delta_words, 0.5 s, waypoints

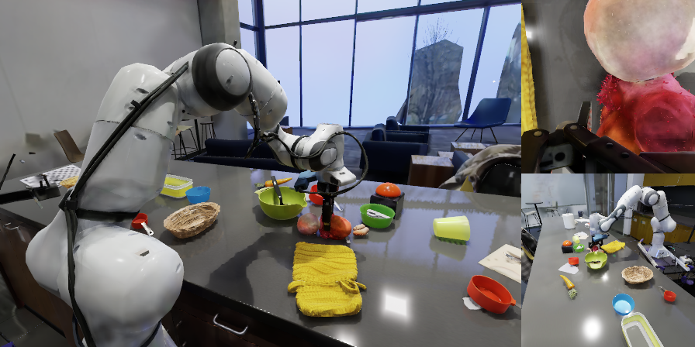R 207 462 768, 1 100 -1, 31 0 95, 88. Camera 504, -2 33 95, 100 6 0

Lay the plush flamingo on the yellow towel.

R right 3 down 5 away 6 ccw 1
